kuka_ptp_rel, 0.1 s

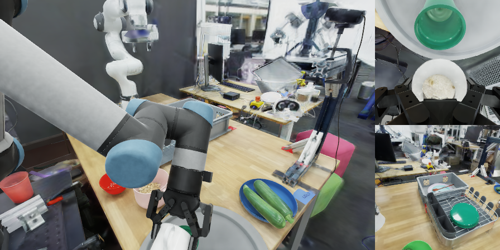R joints -219 -66 110 -118 -126 -64, 376 -323 143, -55 -31 -78, 49 -87 0, 70. Camera 260 -535 532, 56 70 -44, 77 -64 -4

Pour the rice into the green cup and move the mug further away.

PTP_REL {A1 0.97, A2 1.54, A3 -1.52, A4 3.43, A5 -2.01, A6 3.08}
GRIP(40.2)
